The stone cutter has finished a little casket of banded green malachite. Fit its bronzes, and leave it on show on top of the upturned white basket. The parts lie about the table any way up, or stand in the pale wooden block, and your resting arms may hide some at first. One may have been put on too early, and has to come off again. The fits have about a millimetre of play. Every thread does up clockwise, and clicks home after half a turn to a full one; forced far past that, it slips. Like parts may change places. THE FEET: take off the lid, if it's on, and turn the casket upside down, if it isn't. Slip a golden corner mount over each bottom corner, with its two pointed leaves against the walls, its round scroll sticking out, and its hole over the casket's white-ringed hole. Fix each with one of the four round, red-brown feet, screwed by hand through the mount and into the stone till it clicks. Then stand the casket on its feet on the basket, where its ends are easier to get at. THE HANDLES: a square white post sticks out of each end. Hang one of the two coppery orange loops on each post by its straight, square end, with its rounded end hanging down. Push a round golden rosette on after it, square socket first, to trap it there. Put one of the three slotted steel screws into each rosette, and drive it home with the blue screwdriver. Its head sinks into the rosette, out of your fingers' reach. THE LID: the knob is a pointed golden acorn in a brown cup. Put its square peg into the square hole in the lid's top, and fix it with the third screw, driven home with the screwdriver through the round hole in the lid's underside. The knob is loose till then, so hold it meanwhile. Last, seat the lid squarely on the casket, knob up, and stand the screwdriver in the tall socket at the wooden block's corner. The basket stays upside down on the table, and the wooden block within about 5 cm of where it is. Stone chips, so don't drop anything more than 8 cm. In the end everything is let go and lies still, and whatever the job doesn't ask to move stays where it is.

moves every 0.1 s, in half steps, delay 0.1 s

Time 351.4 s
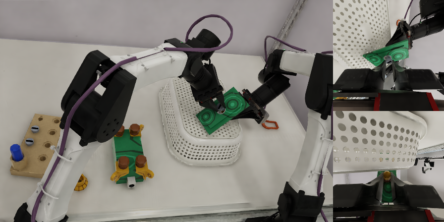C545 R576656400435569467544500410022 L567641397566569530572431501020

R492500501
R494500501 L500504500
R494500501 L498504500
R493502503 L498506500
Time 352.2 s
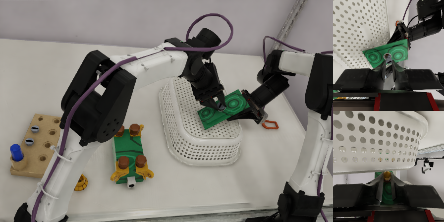C545 R576656399435569467545500411022 L567641398566568531572430500020

L499506496
L499506496
L499506496
L498506498
L498506498
L498506498
L498506498
R498498502 L498506498
R497498504 L498506498
R497498506 L499506496
R497498508 L499506496
R497498508 L500506498
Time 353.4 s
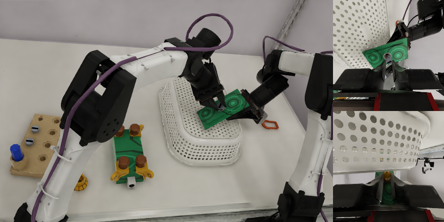C545 R575656400435569468544500410022 L567641398566568531572430501020

R497498508 L500504498
R499500508 L500504498
R501500508 L500504500
R503502507
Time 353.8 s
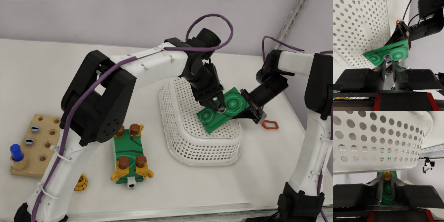C545 R574656400434568468544500410022 L567641397566569530572431501020

R503502507
R503502507
R504504503
R504506501
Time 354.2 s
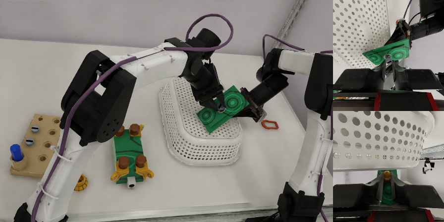C545 R574655401434569469544502410022 L567641397566569530572431501020

R503508496
R503508496
R503504496
R502502498
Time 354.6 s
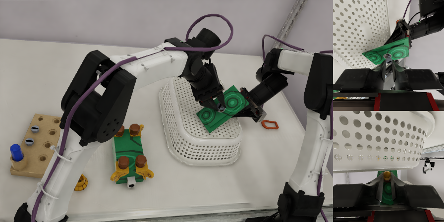C545 R574655401434568468544501410022 L567641397566569530572431501020

R502502498
R502502498
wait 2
L498502500
hold
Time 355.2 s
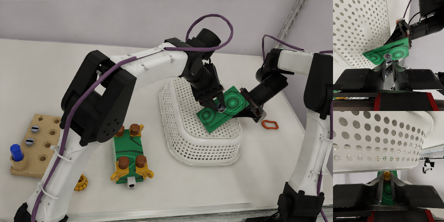C545 R574656401435569468544500410022 L567641397566569530572431501020

L494502501
L490502500
L490502500
L488502500
L488504500
R498498498 L488504500
R498496498 L488504498
R498496498 L488504498
R498496498 L490502496
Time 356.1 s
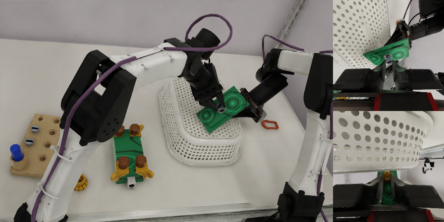C545 R575656401435569468544500410022 L566642398566569530572431501020

R498496498 L494494497
R498496498 L498488498
R498496500 L498486498
R498496500 L498486498
